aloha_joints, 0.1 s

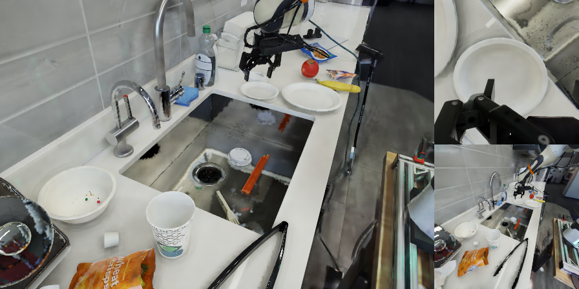R joints -31 34 2 -104 -4 143 13, 584 -333 252, 5 -6 -100, 65 76 -2, 89. Camera 272 604 695, 35 -71 -61, -88 -48 6
[-0.538, 0.587, 0.030, -1.814, -0.070, 2.490, 0.223, 1.00]

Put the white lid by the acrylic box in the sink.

[-0.581, 0.722, 0.036, -1.617, -0.053, 2.443, 0.149, 1.00]
